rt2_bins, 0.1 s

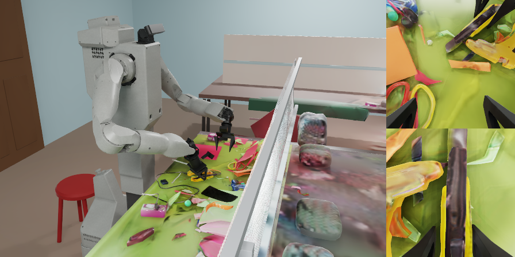R 458 -114 16, 27 32 -91, 75 -66 -1, 37. L 517 76 108, 7 -66 -75, -99 -10 0, 71. Camera 972 -1648 881, -33 88 -34, 94 35 0

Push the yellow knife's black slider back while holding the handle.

0 130 125 132 129 127 117 212 128 128 128 128 128 128 56
